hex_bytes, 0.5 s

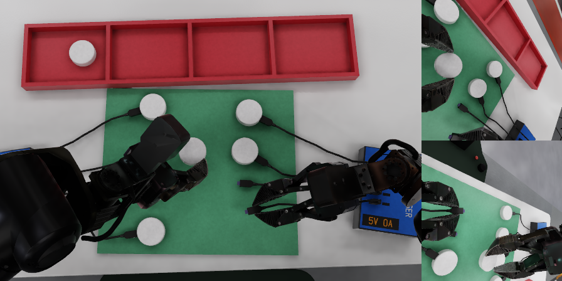R 93 790 54, -72 67 -16, -23 0 97, 12. L -27 787 154, 46 78 42, 67 0 -74, 48. Camera 842, 1 98 21, 100 -1 0

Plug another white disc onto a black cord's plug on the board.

800800800800800800FFF6FFA8F74D6A67EC9C1A4C
